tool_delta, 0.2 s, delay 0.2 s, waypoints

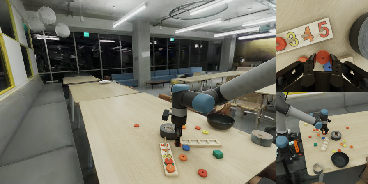R 198 426 629, 0 100 -1, 33 1 94, 34. Camera 477, -1 24 97, 100 3 0

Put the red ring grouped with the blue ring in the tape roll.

R501500468500500500467
